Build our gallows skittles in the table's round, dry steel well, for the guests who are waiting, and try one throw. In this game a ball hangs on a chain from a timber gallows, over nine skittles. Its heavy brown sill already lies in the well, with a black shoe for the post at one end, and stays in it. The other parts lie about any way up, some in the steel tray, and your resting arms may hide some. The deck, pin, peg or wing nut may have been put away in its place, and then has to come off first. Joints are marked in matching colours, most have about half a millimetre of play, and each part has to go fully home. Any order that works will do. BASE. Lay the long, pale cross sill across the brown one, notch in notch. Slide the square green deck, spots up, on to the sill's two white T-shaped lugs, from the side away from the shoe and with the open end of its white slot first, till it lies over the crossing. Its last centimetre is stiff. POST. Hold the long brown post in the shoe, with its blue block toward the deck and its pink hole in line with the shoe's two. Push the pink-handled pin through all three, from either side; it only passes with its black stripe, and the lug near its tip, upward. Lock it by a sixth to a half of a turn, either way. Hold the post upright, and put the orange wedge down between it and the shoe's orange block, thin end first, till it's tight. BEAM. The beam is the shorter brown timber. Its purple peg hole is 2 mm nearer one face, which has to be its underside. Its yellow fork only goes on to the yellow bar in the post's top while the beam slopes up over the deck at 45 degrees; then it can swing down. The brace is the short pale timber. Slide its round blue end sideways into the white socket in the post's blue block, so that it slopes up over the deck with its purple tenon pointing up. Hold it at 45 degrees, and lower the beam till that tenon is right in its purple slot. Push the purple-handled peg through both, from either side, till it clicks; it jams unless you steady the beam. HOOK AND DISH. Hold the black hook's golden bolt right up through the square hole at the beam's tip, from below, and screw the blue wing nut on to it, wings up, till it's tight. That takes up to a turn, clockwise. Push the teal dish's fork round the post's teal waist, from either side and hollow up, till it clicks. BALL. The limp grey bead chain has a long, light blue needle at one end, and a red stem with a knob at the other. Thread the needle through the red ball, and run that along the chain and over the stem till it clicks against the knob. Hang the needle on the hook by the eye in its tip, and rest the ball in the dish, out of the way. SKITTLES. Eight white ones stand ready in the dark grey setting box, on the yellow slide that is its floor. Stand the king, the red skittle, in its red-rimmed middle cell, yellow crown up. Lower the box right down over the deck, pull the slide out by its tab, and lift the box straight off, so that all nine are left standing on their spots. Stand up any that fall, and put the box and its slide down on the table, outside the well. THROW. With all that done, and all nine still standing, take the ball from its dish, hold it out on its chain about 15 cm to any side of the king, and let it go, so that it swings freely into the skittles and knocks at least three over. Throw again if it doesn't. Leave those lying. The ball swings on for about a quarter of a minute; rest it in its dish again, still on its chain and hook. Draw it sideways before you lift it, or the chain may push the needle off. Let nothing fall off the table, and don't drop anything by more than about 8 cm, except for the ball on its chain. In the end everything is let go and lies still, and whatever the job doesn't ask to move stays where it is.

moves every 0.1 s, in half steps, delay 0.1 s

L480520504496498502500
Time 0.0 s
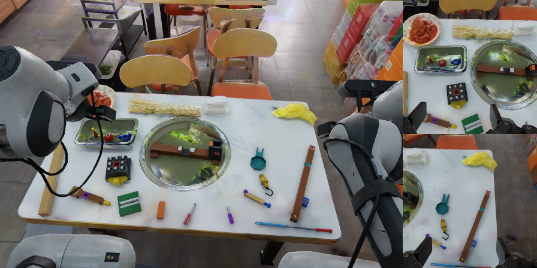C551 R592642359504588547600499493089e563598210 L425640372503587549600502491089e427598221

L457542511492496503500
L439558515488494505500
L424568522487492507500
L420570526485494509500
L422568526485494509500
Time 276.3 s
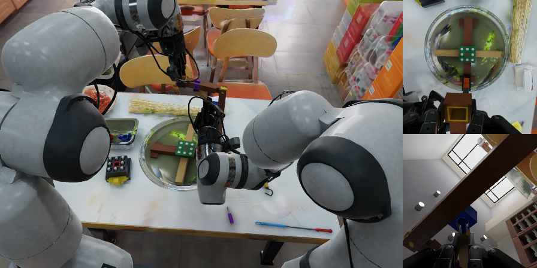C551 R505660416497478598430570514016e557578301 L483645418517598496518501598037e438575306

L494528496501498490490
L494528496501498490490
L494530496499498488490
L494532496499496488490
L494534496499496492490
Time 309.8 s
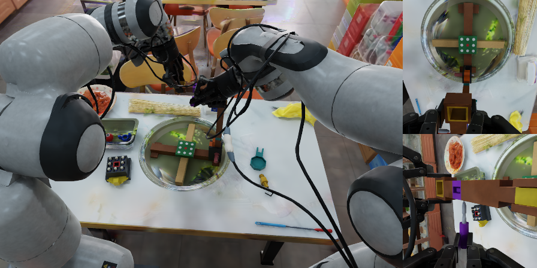C551 R492649399425565511564576490012e570571280 L483650418529596494518501598037e437574305

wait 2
R500500502
R500500504
R500500506
R500500506
R499500508
R501502508
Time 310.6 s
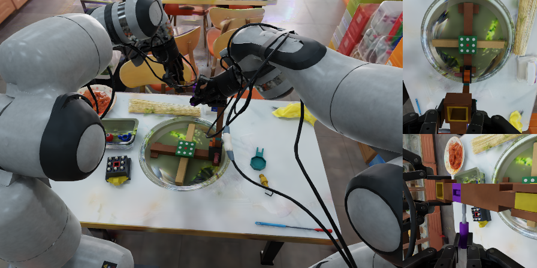C551 R492649400425565511564576489012e569572281 L483650418529596494518501598037e437574305

R501502508
R501502508
R501500512
R503500516
R502500520
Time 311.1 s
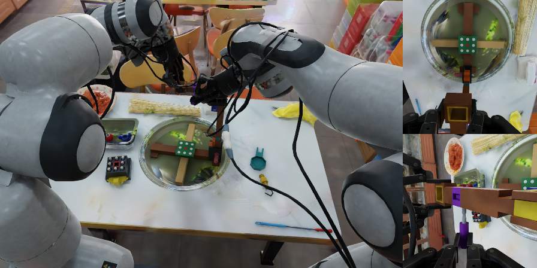C551 R492649401425565511564576489012e569572283 L483650418529596494518501598037e437574305

R504500522
R504500524
R504500524
R504500524
R504500524
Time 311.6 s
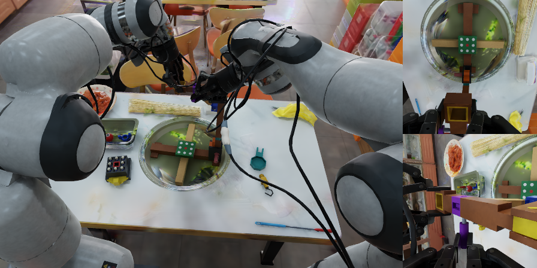C551 R493649405425565510564576489012e568572286 L483650418529596494518501598037e437574305

R506498525
R508498525502502500490
R506498521
R508498521504504500490
R510496523504504500490
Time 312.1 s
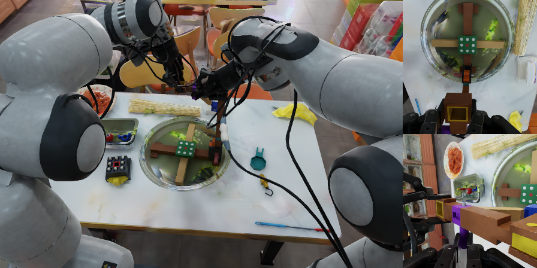C551 R493649408425565511564576489012e567573288 L483650418529596495518500598037e437574305

R510496521504504500490
R512496527506506498490
R513496533506508498490
R515496533506508498490
R517496539508508499490
R518494546508510499490
R518494546508510499490
R522494552510512499490
R524494556510512499490
R524494556510512499490
R524494556510512499490 L500502496
R524494556510512499490 L500502494
R524494554510512499490 L500502494
R524494554510512499490 L500502494
R524494554510512499490 L500502494
R524494554510512499490 L500502494
R524494554510512499490 L500502494
R524494554510512499490 L500502494
R517496537508510499490 L500502498
R510498521504506498490 L502502502500500500490
R504500504502504500490 L502502502500500500516
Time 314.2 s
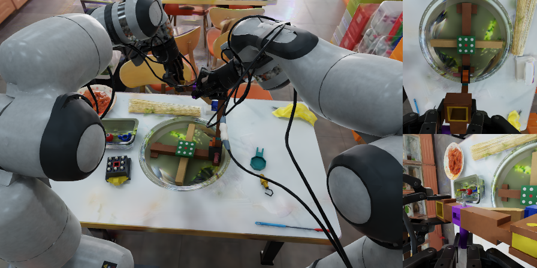C551 R493649408425565511564576489012e567573288 L483650418529596495517500598037e437574305

R497500488500500500490 L502502502500500500516
R497500490500500500514 L496486502500500500516
R499500492500500500512 L492468503500500500511
R513490491500502500512 L486452505
R525478488 L481438509
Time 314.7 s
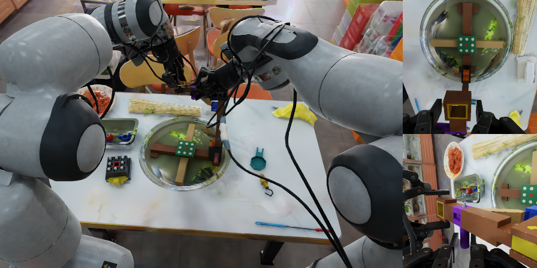C551 R493649408425565510564576489024e567573288 L483649418529596494518500598053e437574305

R537468487 L477434510
R543456483 L475432510
R548450482 L479450508
R548448480 L483466507
R555478470501500492500 L458490505502492504500
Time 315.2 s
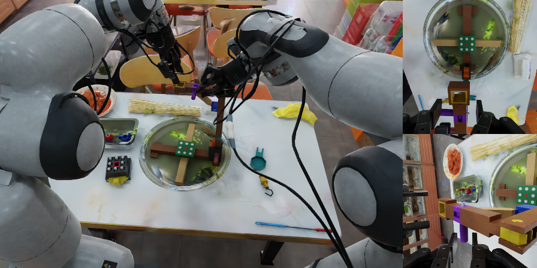C551 R500644408425566510565575488024e569572286 L481639419529595495518500598053e436574305

R559506461497498482500 L432504501499486508500
R562530453496498476500 L406514499499480512500
R546528455497500482500 L416514493499482512500
R548536452497498482500 L417520489501482512500
R554544446498498478500 L417528489501480512500
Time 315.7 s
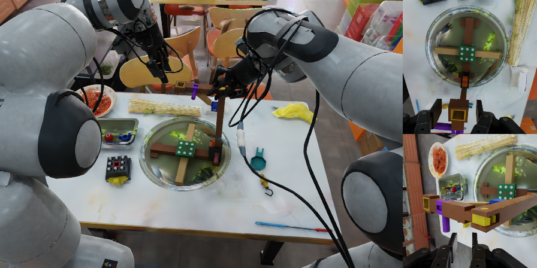C551 R510648404435576508575565488024e570572283 L469641420527596495511502599053e434574304

R563550443498496474500 L408536493503478514500
R548538448500498480500 L424530496503482512500
R546540447499496482500 L426536500503482512500
R546544445500496480500 L425542504503482512500
R553554442500494478500 L419550508505482514500
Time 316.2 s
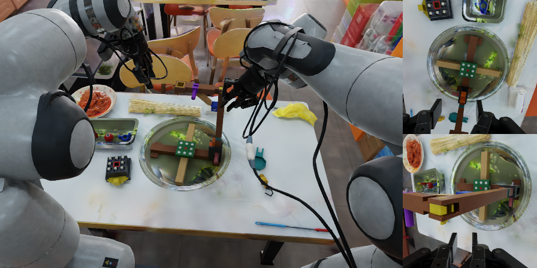C551 R520657399448585504585552489024e571571281 L455648420521598497500503600053e433574302

R540542449501496482500 L433542505505484512500
R542544451501494482516 L433546505503486512482
R544548451501494482516 L433552507503486512482
R550556450502492480515 L427560510503484514484
R539546457503494484500 L439552511503486512500
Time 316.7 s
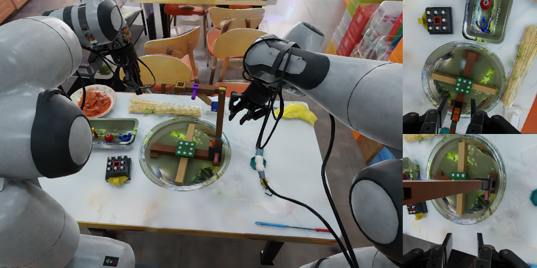C551 R530667393460592499592539492040e571571280 L443657421516599498492503600034e432574303

R538550457503492484500 L441558515503486512500
R539552457503490484500 L440564519503488512500
R546560453503488482500 L434574523503488512500
R535548459505490486500 L444564520501490510500
R535552459505490486500 L444568520501490510500
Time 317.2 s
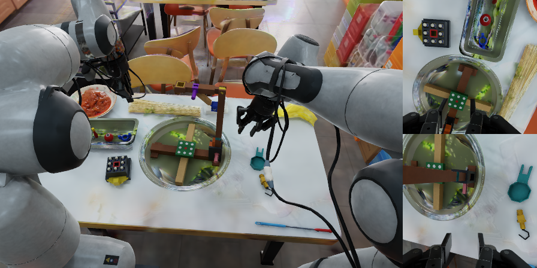C551 R538678388472596495596528496040e571571279 L434668422512599500485502599035e431574305

R537558459505486486500 L444570522501490510500
R543566457503484484500 L440578523501490512500
R535554463503486488500 L448564520501492510500
R535558465503484490500 L448568520501492510500
R537564465503482490500 L448572522501492510500
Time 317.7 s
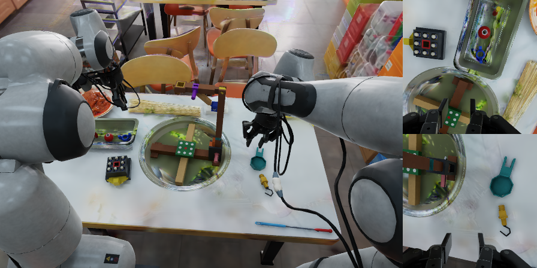C551 R546687383482598492598518500040e571571280 L426680424509600499480503598035e430576311

R543574465503480488500 L444580522501492512500
R532564470503482490500 L452568518501492510500
R532568470503482490500 L452572518501492510500
R533570468501480490500 L450574520501492510500
R539578465501478490500 L446582520503492510500
